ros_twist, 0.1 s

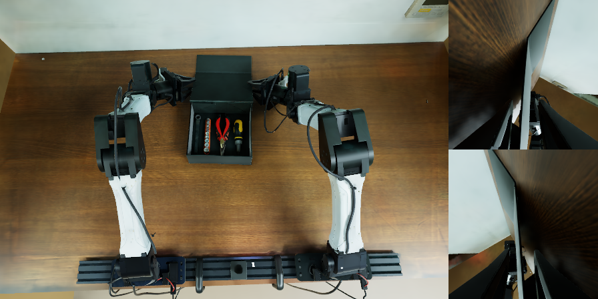R 570 -63 41, 54 74 -40, -54 -7 -84, 28. L 586 138 43, 44 -81 -39, 51 -14 85, 31. Camera 23 35 914, 35 0 -94, -3 -100 -1

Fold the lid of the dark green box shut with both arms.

right_twist: {linear: {x: 0.020, y: 0.012, z: 0.060}, angular: {x: 0.02, y: -0.53, z: 0.41}}
right_gripper: {position: 0.023}
left_twist: {linear: {x: 0.015, y: -0.001, z: 0.043}, angular: {x: 0.02, y: -0.38, z: -0.36}}
left_gripper: {position: 0.026}
